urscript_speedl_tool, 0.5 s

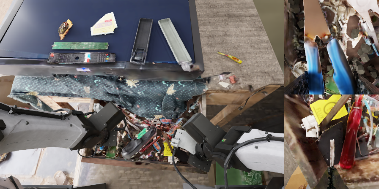R 163 618 76, -14 99 5, 42 2 91, 3. L -138 632 138, 1 98 18, 100 -1 -4, 49. Camera 550, -1 90 44, 100 1 0

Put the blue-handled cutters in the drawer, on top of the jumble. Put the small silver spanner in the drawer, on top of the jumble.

speedl(in_tool([-0.066, -0.016, 0.095, 0.06, -0.18, -0.01]), a=5) # right
rq_move(255) # right
speedl(in_tool([-0.034, -0.020, 0.074, 0.07, -0.08, 0.01]), a=5) # left
rq_move(232) # left
